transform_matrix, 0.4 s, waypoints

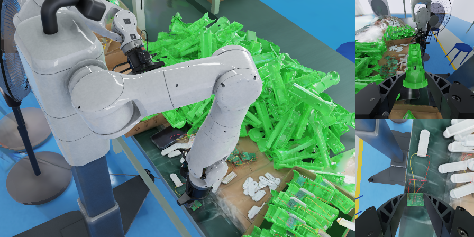R 222 -255 22, -2 18 -98, 99 12 0, 35. L 268 64 226, 0 -81 -58, -100 0 0, 53. Camera -205 -829 1141, 37 59 -71, 85 -53 0
right matrix: -0.117 0.993 -0.023 0.222 0.977 0.119 0.175 -0.255 0.177 -0.002 -0.984 0.022; gripper: 0.035
left matrix: 0.003 -1.000 -0.003 0.268 -0.584 0.001 -0.811 0.064 0.811 0.005 -0.584 0.226; gripper: 0.053

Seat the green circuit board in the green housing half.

right matrix: -0.113 0.993 -0.021 0.224 0.978 0.115 0.174 -0.280 0.176 -0.001 -0.984 0.022; gripper: 0.000
left matrix: 0.009 -1.000 0.000 0.268 -0.583 -0.005 -0.812 0.064 0.812 0.008 -0.583 0.226; gripper: 0.013
